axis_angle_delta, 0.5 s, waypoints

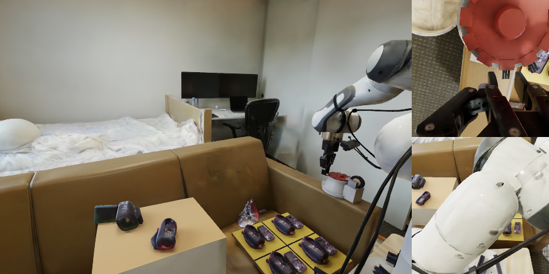R 453 -540 329, -1 5 -100, -10 99 5, 25. Camera 1 467 776, 81 -52 -28, -54 -84 0

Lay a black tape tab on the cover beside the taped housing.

position: -0.1 0.1 0.2; rotation: 0.16 0.25 -0.96 0.1; gripper: 2.4
